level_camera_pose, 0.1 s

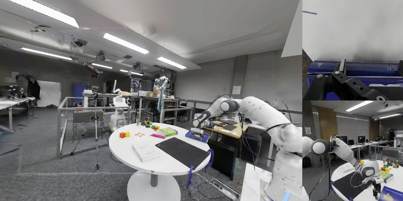R 625 526 1198, 13 98 12, -80 3 60, 88. Camera 547, 1 7 100, 100 -8 0
R656632549513598512420503560088

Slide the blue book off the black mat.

R658633554511598514421500561087
